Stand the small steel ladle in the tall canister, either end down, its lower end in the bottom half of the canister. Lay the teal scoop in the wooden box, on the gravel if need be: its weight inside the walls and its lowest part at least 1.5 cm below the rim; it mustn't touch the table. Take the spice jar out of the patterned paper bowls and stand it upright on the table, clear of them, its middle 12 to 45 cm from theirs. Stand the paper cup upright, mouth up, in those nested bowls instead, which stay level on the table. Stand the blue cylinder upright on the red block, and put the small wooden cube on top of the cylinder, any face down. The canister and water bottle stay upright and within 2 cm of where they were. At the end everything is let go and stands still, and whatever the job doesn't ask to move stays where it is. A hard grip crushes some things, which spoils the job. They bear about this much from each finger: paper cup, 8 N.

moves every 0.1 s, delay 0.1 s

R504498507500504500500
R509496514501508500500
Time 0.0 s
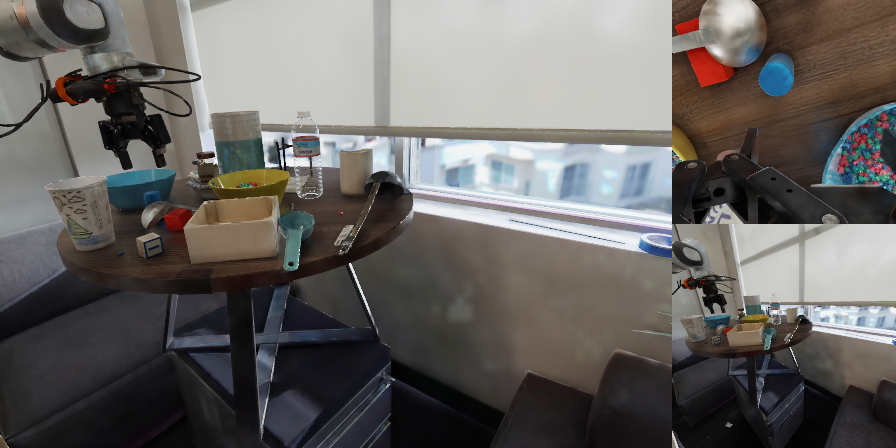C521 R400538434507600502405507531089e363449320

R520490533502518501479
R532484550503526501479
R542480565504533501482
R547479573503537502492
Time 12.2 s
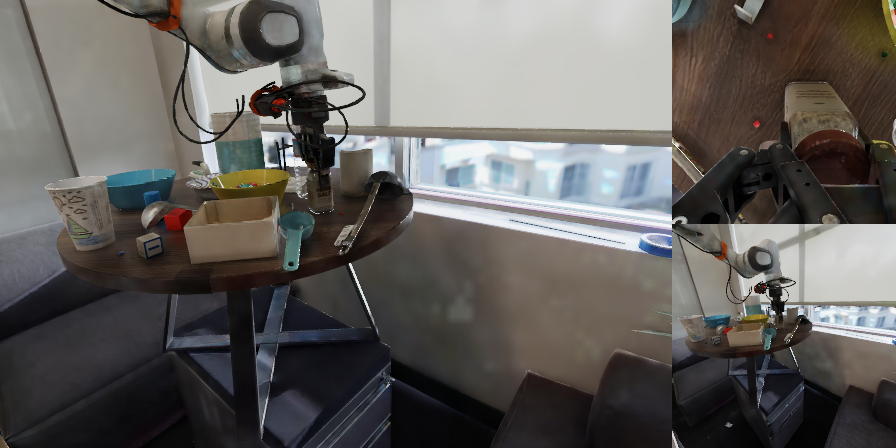C521 R491547427508600504456500590048e398459346

R499501499500500500517
R498492498499500500508
R497482498
R496463497
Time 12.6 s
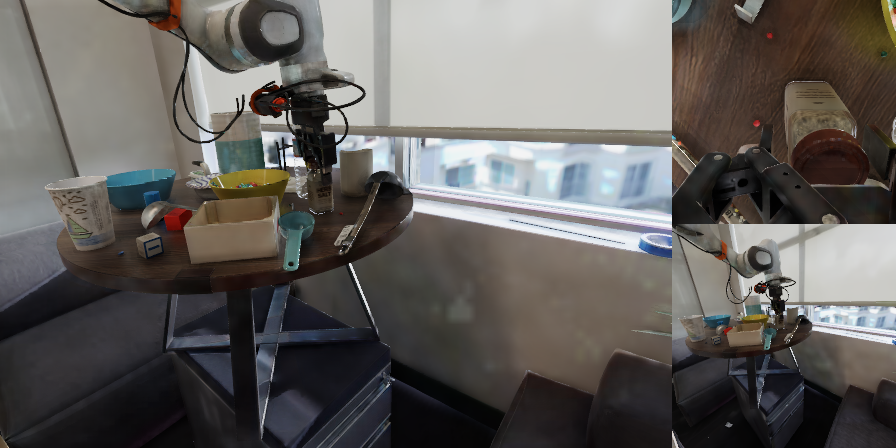C521 R491546427507600504456500590069e398459346

R494448496
R494445487501493499460
R494448478502485500460
R496465462504473500463
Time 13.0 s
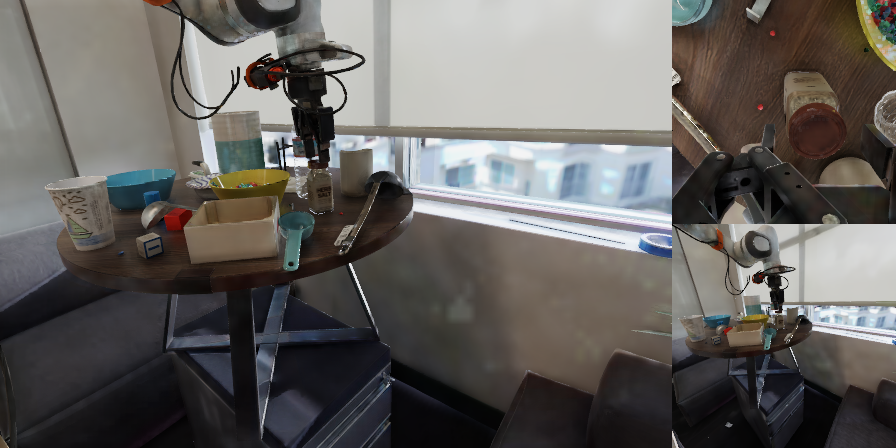C521 R491533426508600504453500588061e396458344

R497480451506464501472
R497502443507457501482
R494519439508454502491
R492530438508453501500
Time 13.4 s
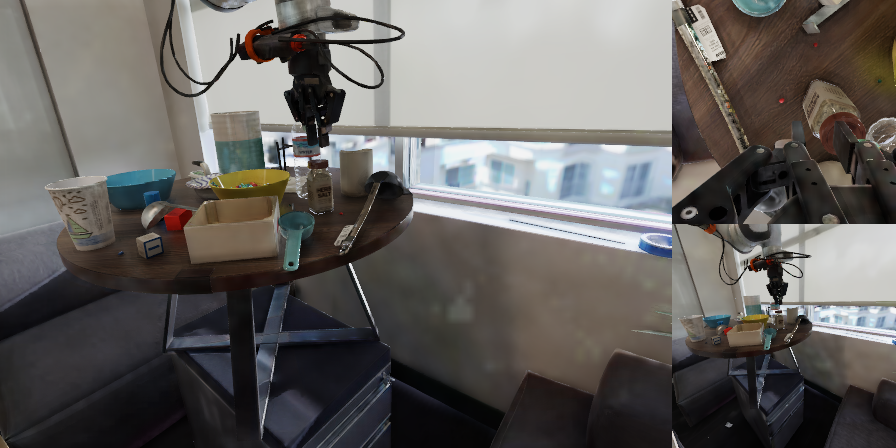C521 R492526414503599511425496566028e393455337

R493535440509453500500
R494534446509456499500
R494531451509459499500
R494523464508469498500
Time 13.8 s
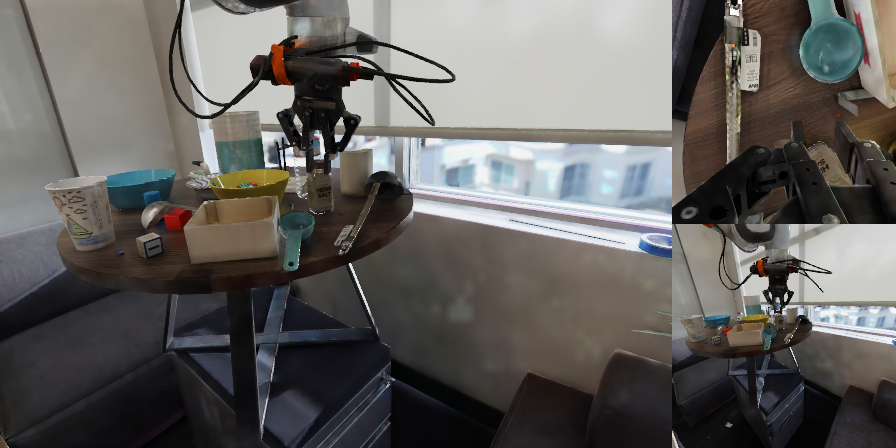C521 R492535396493598517403489523028e391453331

R494517474507478498500
R494509486505487498500
R494504494503494498500
R494501498503498498500
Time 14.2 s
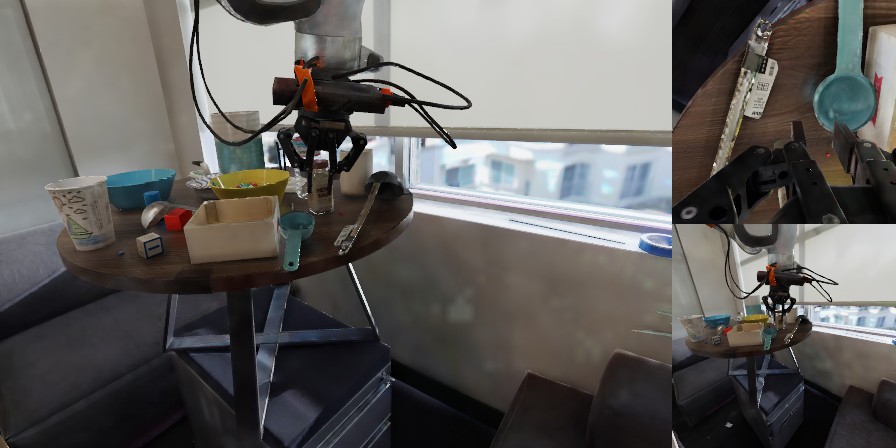C521 R493540388488597519401488499028e391453330

R495501499
R495501499
R495501498
R497501498
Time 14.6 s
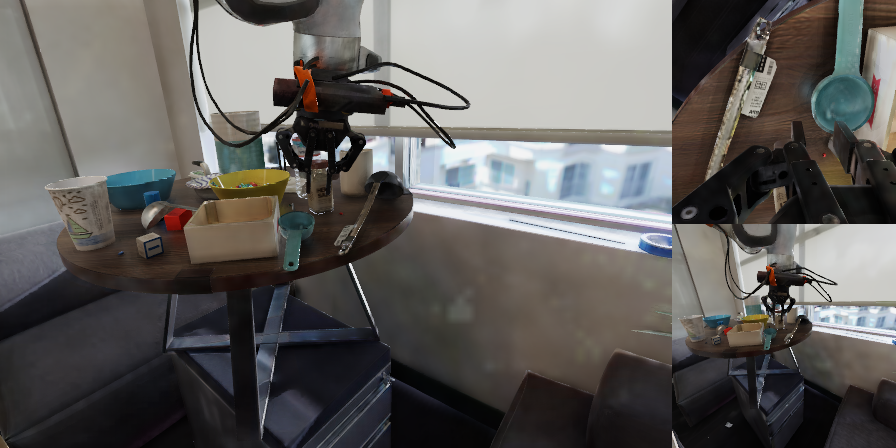C521 R492540388488597520401489497028e391453329

R498501498
hold
hold
R500501502
